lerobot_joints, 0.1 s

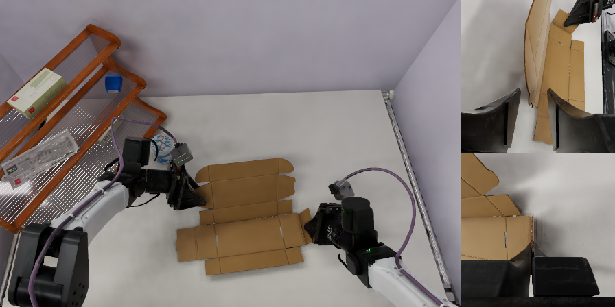R joints 8 79 27 6 -13 17, 297 -215 30, 64 32 -70, 6 -93 -37, 1. L joints -13 114 72 -13 64 22, 371 69 90, 5 -93 -35, -85 -22 48, 43. Camera 58 13 918, 46 -3 -89, -4 -100 1
{"right_j1.pos": 7.7, "right_j2.pos": 79.1, "right_j3.pos": 26.7, "right_j4.pos": 6.2, "right_j5.pos": -13.2, "right_j6.pos": 17.2, "right_grip.pos": 1, "left_j1.pos": -12.7, "left_j2.pos": 114.5, "left_j3.pos": 71.8, "left_j4.pos": -12.8, "left_j5.pos": 63.7, "left_j6.pos": 22.0, "left_grip.pos": 49}

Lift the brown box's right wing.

{"right_j1.pos": 7.7, "right_j2.pos": 79.1, "right_j3.pos": 26.7, "right_j4.pos": 6.2, "right_j5.pos": -13.2, "right_j6.pos": 17.2, "right_grip.pos": 0, "left_j1.pos": -12.7, "left_j2.pos": 120.4, "left_j3.pos": 76.9, "left_j4.pos": -19.1, "left_j5.pos": 69.5, "left_j6.pos": 29.9, "left_grip.pos": 0}
